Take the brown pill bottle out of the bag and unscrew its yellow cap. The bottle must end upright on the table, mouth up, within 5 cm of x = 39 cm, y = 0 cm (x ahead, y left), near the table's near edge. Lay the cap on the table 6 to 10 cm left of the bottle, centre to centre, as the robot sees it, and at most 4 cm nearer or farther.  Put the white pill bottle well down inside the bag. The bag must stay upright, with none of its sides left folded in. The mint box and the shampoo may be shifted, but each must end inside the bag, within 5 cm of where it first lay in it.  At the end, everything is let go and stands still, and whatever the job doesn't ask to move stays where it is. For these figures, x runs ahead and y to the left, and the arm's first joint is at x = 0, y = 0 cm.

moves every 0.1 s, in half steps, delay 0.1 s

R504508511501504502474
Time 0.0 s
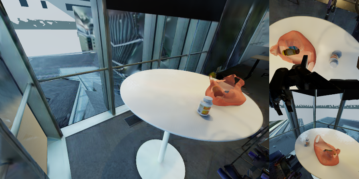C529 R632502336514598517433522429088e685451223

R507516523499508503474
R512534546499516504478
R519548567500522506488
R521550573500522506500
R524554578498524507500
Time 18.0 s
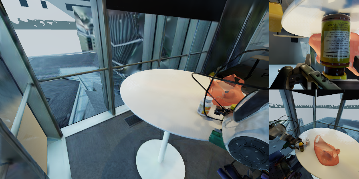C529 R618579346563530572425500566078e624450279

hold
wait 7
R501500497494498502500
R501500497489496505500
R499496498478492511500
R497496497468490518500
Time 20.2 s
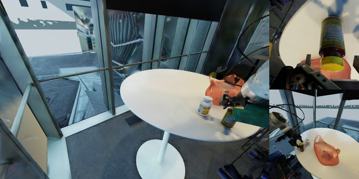C529 R615575345532583546412508547078e661439265

R499494496456482528500
R499496498456484528500
R499498498456484528500
R497498499456482526500
R496498499460482525500
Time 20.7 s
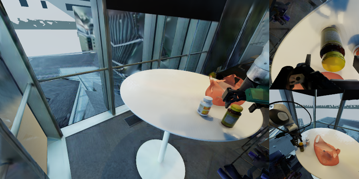C529 R616575343514597520407506536078e671439263

R493496504462484525500
R495494510472488517500
R500494513478490511500
R502494512487494504500
R502496512494498500500
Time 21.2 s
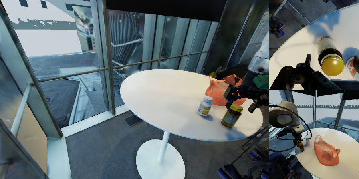C529 R614574342499600501404498528078e675440265

R504498513
R504498513
R507498515
R507498515
R507498515
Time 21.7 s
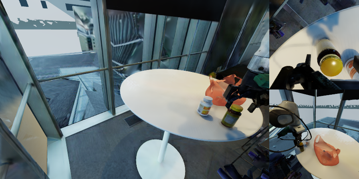C529 R614574342498600501404498527078e675440265

R506500513
R503502510
R502504506
R501504502
hold
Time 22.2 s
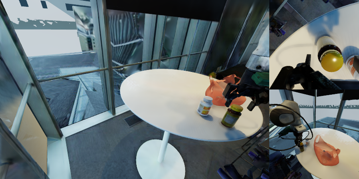C529 R615574343500600500404500528078e674440266

hold
hold
hold
hold
R498496501500500500460
R499494504500500500460
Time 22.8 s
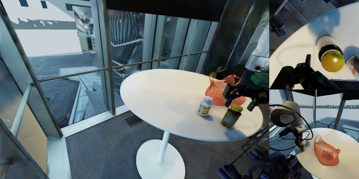C529 R615574343500600500404500528074e673440266

R499494504500500500460
R501494502500500500460
R502496499498500501460
R502498499498500501460
R502498499500500500461
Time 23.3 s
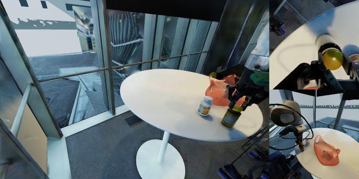C529 R615573344500600500404500528039e673440266

R502498499500498500461
R505504496500498500461
R508510491
R508510491500452500490
R508510491500406500490
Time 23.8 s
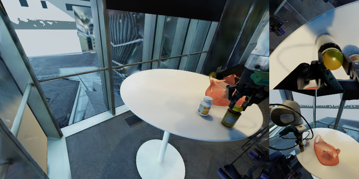C529 R615573344500600500403500523039e673440267

R508510491500370500490
R508510491499354498490
R508510491501346497490
R506510492501342497490
R508510491501340497490
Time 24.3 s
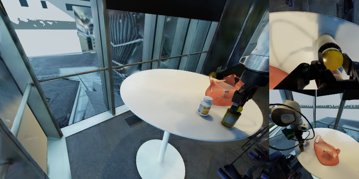C529 R615573344499600499421499439039e676440268

R508510491502340499490
R508510491502340499490
R508510491502340499490
R505504494502386499490
R501498497501434497490
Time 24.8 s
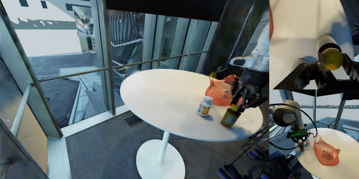C529 R615573344500600499509499400039e679441270

R501490497501468497490
R502482499502484499490
R501470502503492501490
R501460502503494501490
R501450502
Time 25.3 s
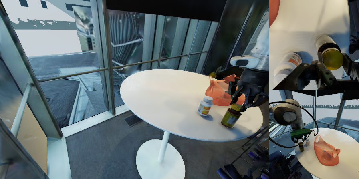C529 R615571344501600498518498402039e682441270

R500444500
R500440500
R503438501505498503490
R505438503507500502490
R506438505507500502490
